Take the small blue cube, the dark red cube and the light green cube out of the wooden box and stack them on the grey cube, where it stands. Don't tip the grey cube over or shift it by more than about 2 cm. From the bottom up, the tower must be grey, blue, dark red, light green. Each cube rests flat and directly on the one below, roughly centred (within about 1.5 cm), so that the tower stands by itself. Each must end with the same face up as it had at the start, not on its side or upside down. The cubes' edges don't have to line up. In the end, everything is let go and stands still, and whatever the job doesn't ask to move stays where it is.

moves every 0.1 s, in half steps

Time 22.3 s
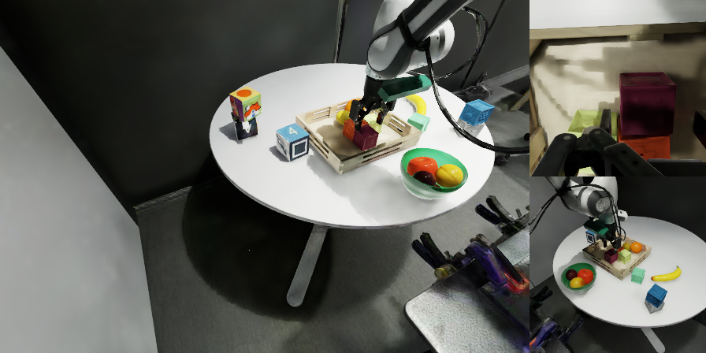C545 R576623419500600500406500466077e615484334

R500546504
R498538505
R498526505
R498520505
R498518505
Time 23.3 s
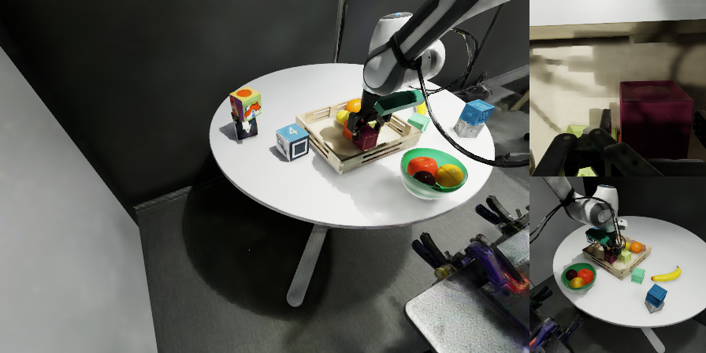C545 R576633419500600500406500466077e613490338

hold
hold
hold
hold
R502502499500498500460
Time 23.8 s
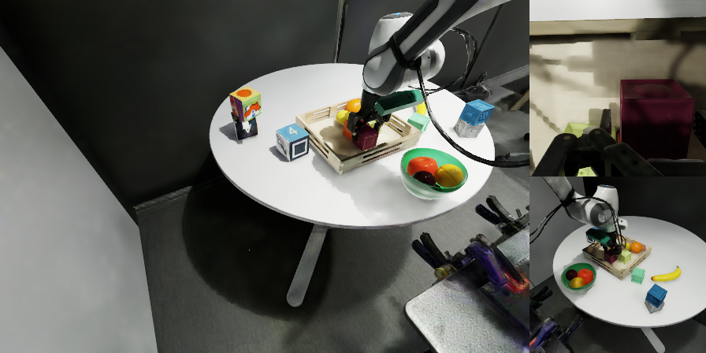C545 R576633419500600500406500465076e613490338

R502502499500500500460
R500502500500500500460
R500500500500500500460
R500500500500500500460
R500500500500500500460
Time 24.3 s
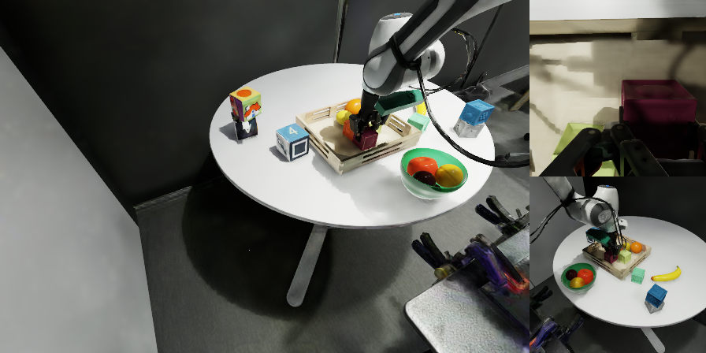C545 R576633419500600500407500465049e613490338

R500500500500500500460
R500500500500500500460
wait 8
R501490497
R500480496
R501460493
R500440491
R501412488
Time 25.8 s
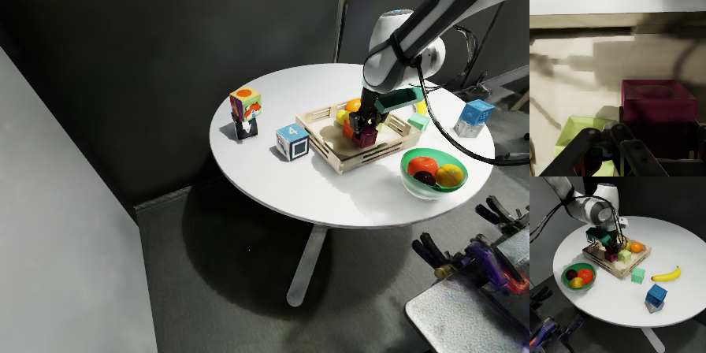C545 R575630421499600501407500464049e614489338

R503392483
R511370477496496497490
R518358473496490497490
R556368474496480497490
R595382474495472498490
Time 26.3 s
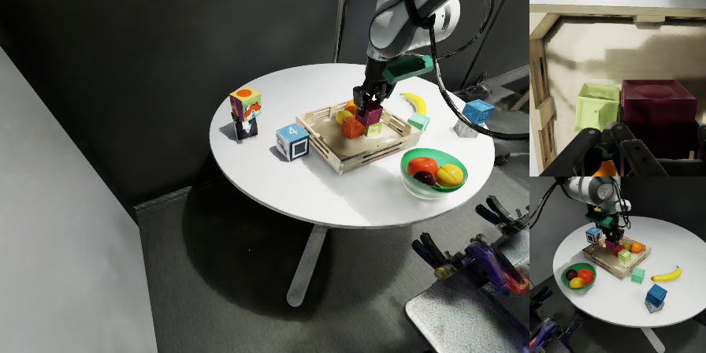C545 R577610423499600502409500458049e617480331

R618418476495472498490
R622446476495474498490
R612468474495476498490
R574480469495482498490
R568482470497482499490
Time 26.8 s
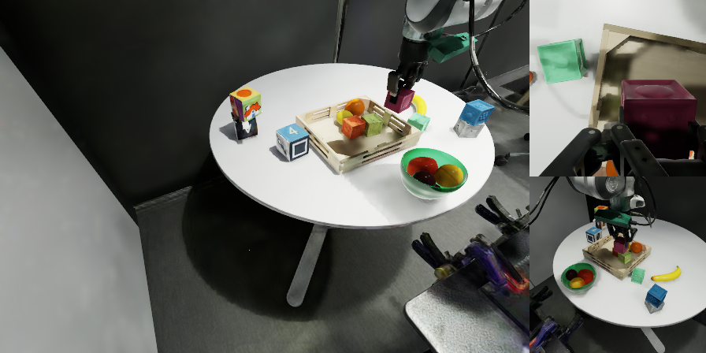C545 R597603425500600501416500445049e627473328

R571482473497480499490
R586480479497476499490
R569480481498482501490
R572480483500482500490
R574480482500480500490
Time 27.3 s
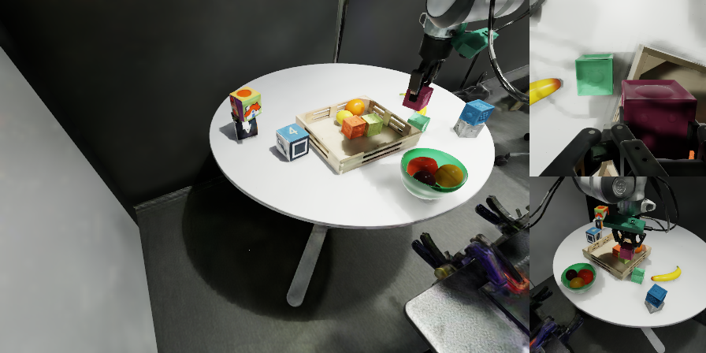C545 R611602426500600500424500435049e632472328

R584480484500478500490
R565480482500484500490
R569480485500484500490
R571480486500480500490
R583480487500478500490
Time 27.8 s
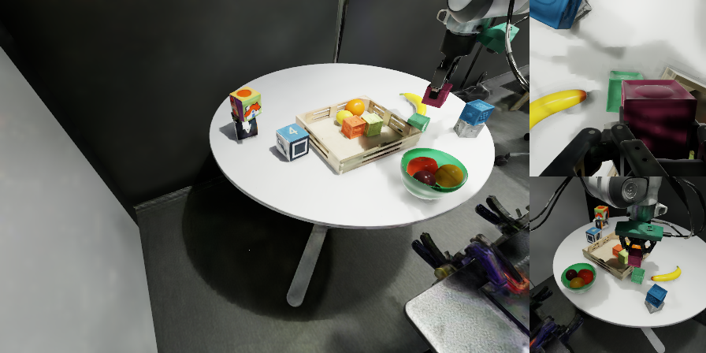C545 R624602427500600500431500427049e636471328

R564482485500484500490
R569482485500482500490
R571482484500480500490
R581482488500478500490
R561482487500484500490
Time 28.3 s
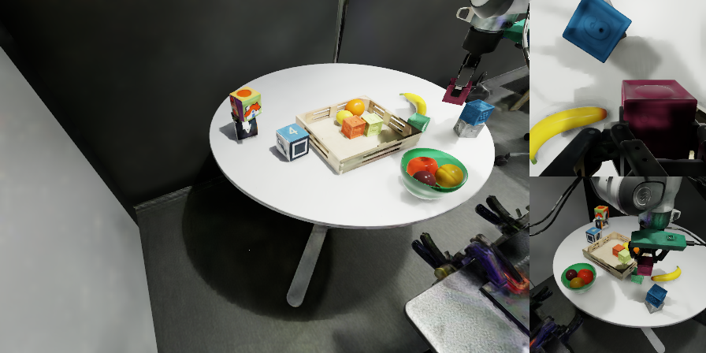C545 R641601428500600500442500419049e642471328

R564482490500484500490
R568484492500480500490
R565484496500482500490
R566490498500482500490
R558496499500484500490
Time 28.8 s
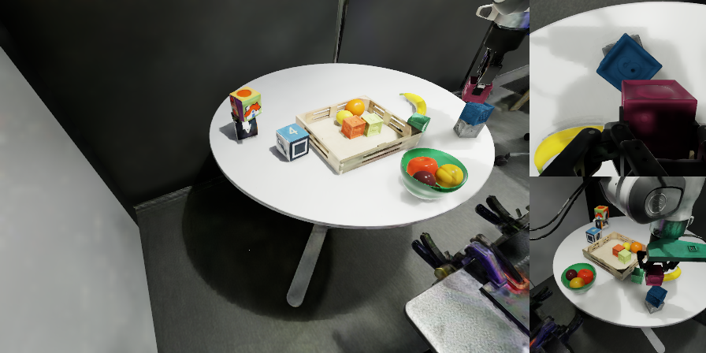C545 R654601427500600501451500413049e646471328

R549502500500486500490
R532504502498490501490
R521512505498492501490
R514516506
R512518505
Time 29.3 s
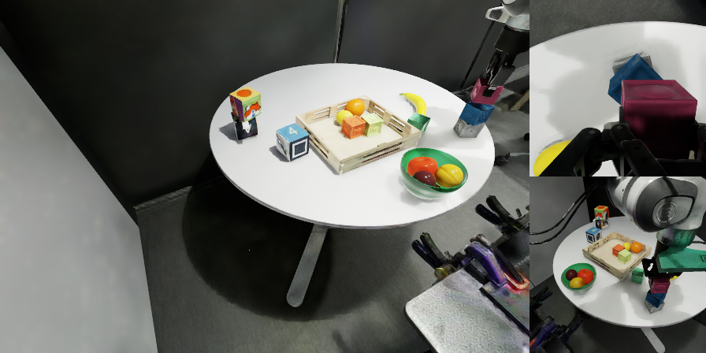C545 R661602427500600500457500410049e649472328

R510516506
R510512506502498499490
R507512505
R505512504
R505514504
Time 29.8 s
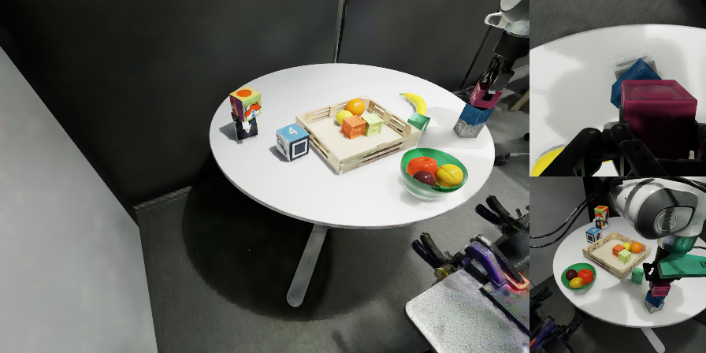C545 R662606427499600500458500409049e650474330

R504510503
R504504503
R504500503
R504496503
R504496503
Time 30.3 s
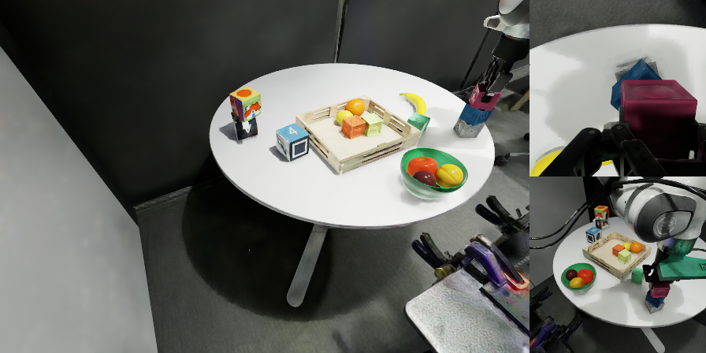C545 R662607428500600500458500409049e650475331

R504496503
R501496502
hold
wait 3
R499502498
R499504498
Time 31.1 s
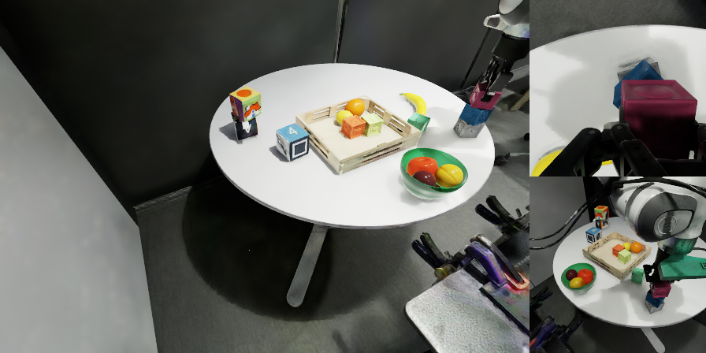C545 R662607428500600500458500409049e650475331

R499504498500500500529
R499504498500500500529
R499504498500500500529
R501504497498500501520
R501504497498502501511
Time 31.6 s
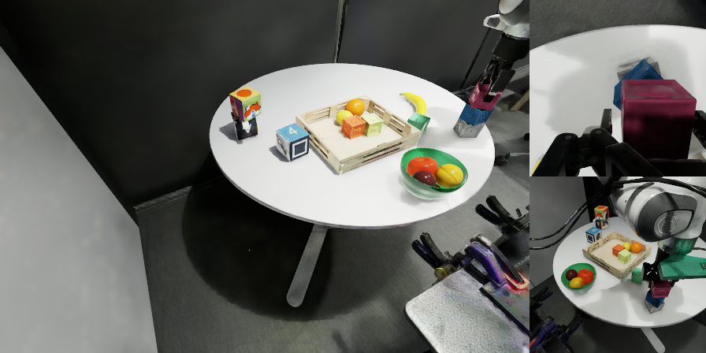C545 R662607428500600500458500409077e650475331

R501504497
R499504498
R499504498
R497502499
hold
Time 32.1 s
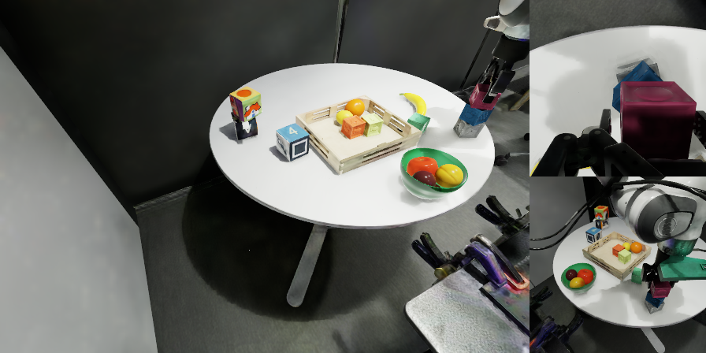C545 R663608428500600500458500409077e650475331

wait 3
R500484500
R499470498
R499446498
R497422495
R474408493500492500500
R450400494500482500500
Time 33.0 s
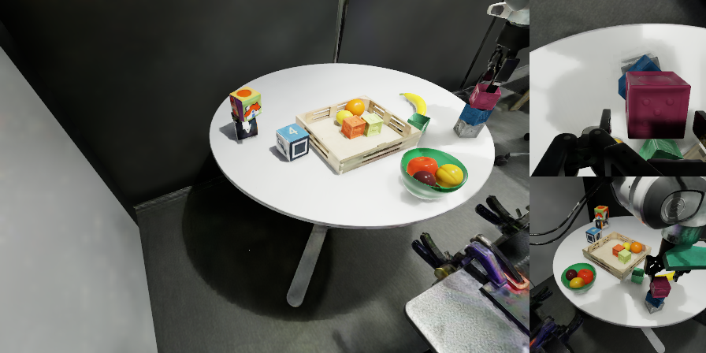C545 R661599430500600500459500409077e649473329

R423424494500476500500
R410450495500472500500
R405474495499470498500
R407492494499470498500
R408498495498470496500
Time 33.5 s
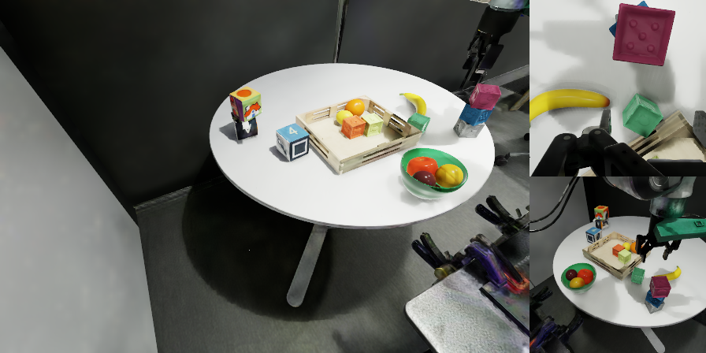C545 R644591431498600501472500404077e645470326

R411502498498470496500
R411510501498470496500
R412516504499470498500
R412522509499468498500
R413526511499468498500
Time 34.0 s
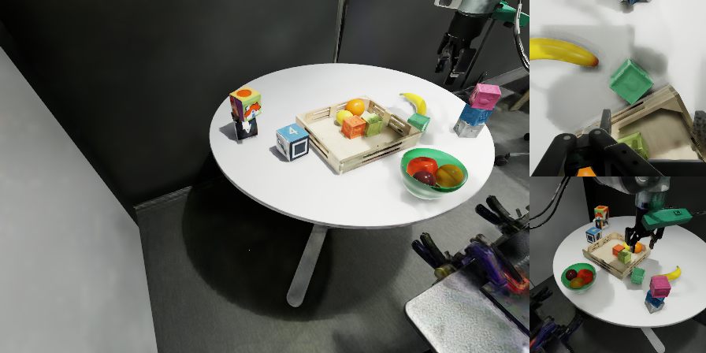C545 R627593431498600500486500401077e641471327

R413530515499470498500
R412532516501470497500
R412534518501470497500
R411536519501468497500
R411538519501468497500
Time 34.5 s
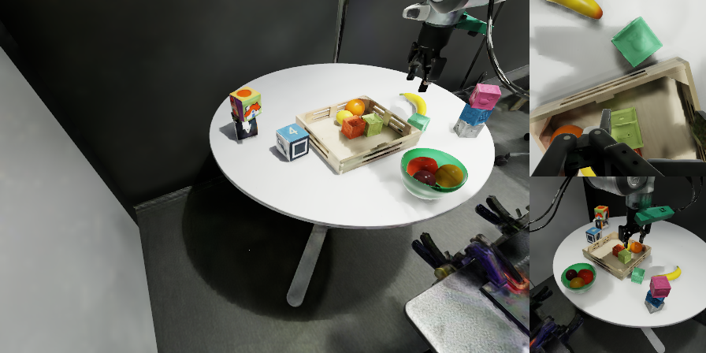C545 R608598433499600499504499400077e636476332

R412542520501468497500
R413546520501470497500
R418548519501470497500
R424554519502470499500
R435554518502472499500
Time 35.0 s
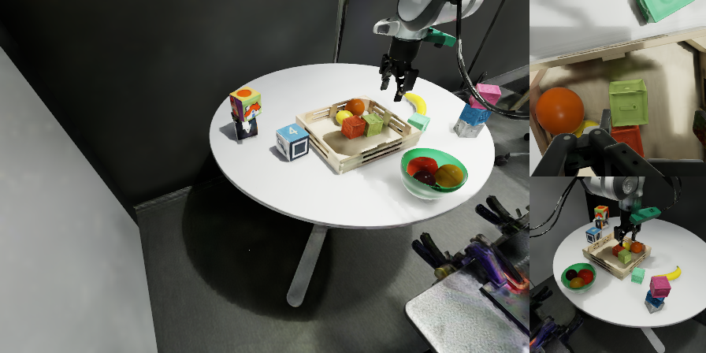C545 R593606434499600499520499402077e631483338

R446552518502476499500
R463538516504482498500
R472536516504484498500
R478532514504484498500
R481530512504484500500
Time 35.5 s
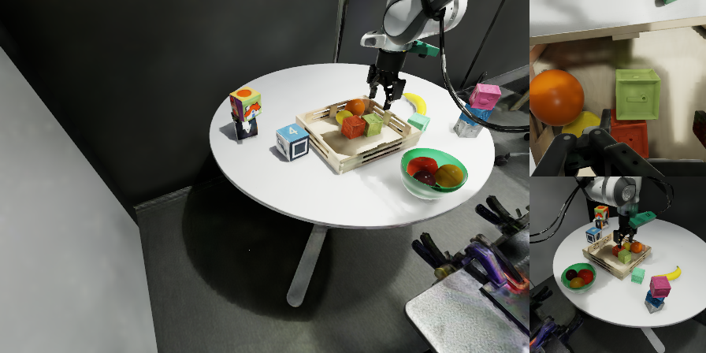C545 R587613435499600498527498404077e629488342

R481530512504486500500
R483526511504486500500
R487520509504488498500
R488518508504490498500
R488520508504492498500
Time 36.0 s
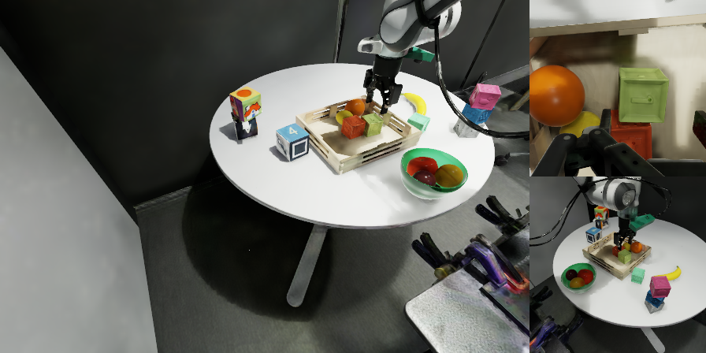C545 R586617436499600498530498405077e628491343

R490522507504492498500
R490520507504492500500
R490514507506492499500
R492510506505492497500
R494506505505492497500
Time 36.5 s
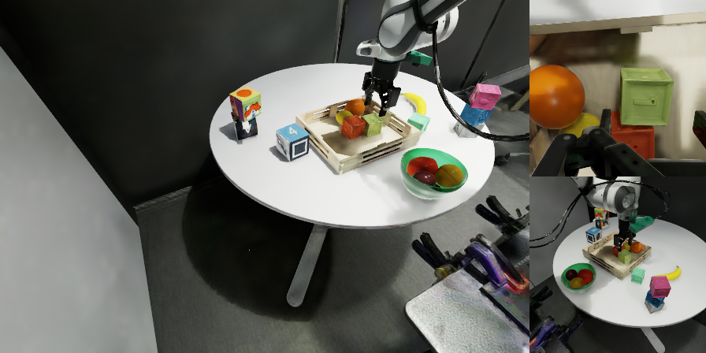C545 R585619436499600498530498405077e628492344

R494504505504492498500
R494504505504494498500
R496504505504494498500
R497504504
hold
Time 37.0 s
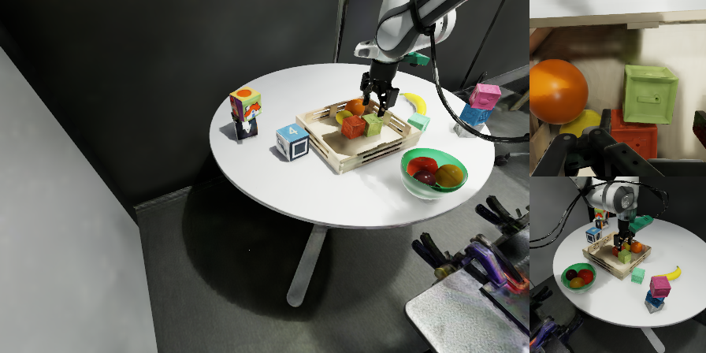C545 R584619437499600500533500406077e627493344

hold
hold
hold
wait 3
R504516498500504500500
R505532497500508500500
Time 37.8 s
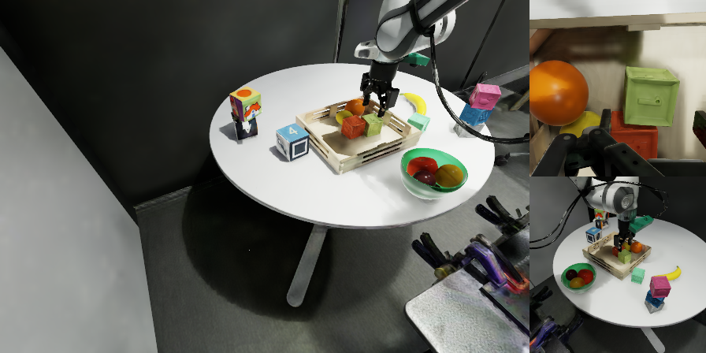C545 R585620437500600500533500406077e626493344

R505546497500508500500
R503550496500506500500
R501546497
R497538499
R496526502
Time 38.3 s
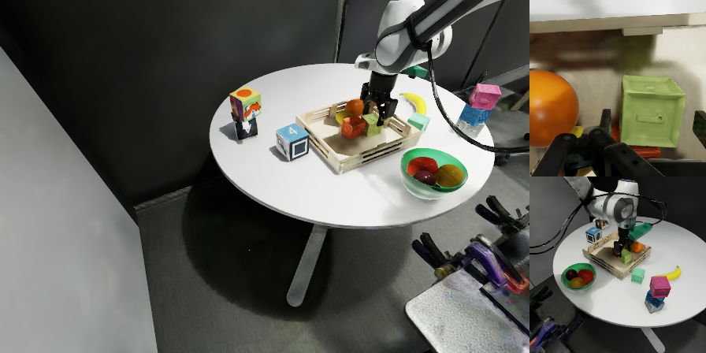C545 R586628436499600500533500405077e626497346

R497520504
R497518504
R499518503
R499520503
R499518503
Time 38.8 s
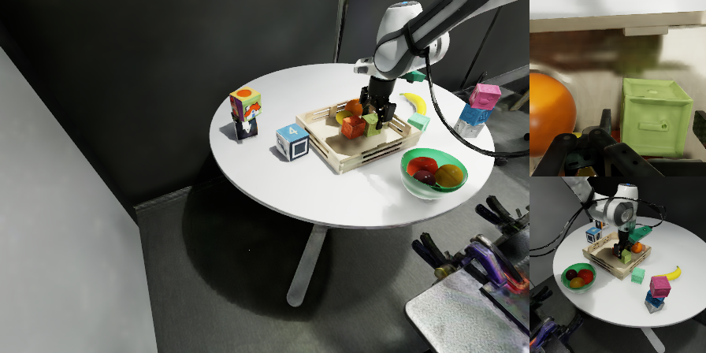C545 R586632436499600500533500406077e626499347

R497514504
R497508504
R496504502
hold
hold
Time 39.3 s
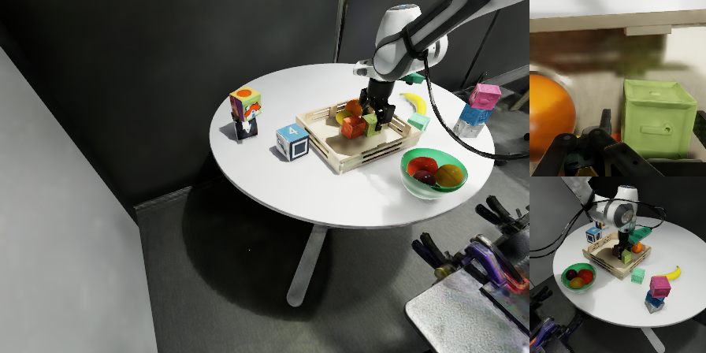C545 R585633436499600500532500405077e626500348

hold
R500500500500504500460
R501500502500502500460
R501500502500500500460
R500500500500500500460
